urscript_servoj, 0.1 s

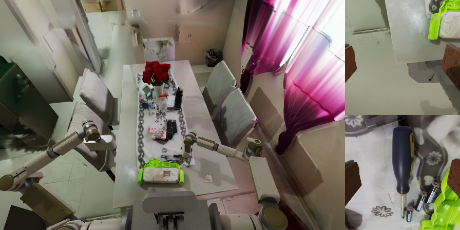R joints -18 77 -70 -100 -70 -26, 551 -104 67, 3 19 -98, -99 12 0, 84. L joints -21 35 -111 -108 101 -56, 411 368 376, -1 -1 -100, -2 -100 1, 84. Camera -73 -2 1302, 64 -2 -77, -4 -100 0
servoj([-0.3213, 1.3449, -1.2143, -1.7538, -1.2183, -0.4533]) # right
rq_move(0) # right
servoj([-0.3688, 0.6110, -1.9301, -1.8911, 1.7696, -0.9844]) # left
rq_move(0) # left

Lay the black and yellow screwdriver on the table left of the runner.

servoj([-0.3362, 1.3674, -1.1811, -1.7572, -1.2009, -0.4640]) # right
rq_move(94) # right
rq_move(2) # left
